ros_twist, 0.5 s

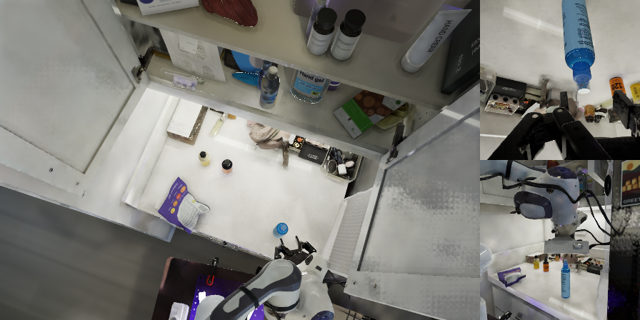R 333 -164 239, 60 22 -77, -34 94 0, 49. Camera 224 -11 1433, 29 6 -95, 19 -98 0

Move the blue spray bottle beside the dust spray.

twist: {linear: {x: 0.049, y: 0.027, z: -0.073}, angular: {x: 0.00, y: 0.00, z: 0.00}}
gripper: {position: 0.050}
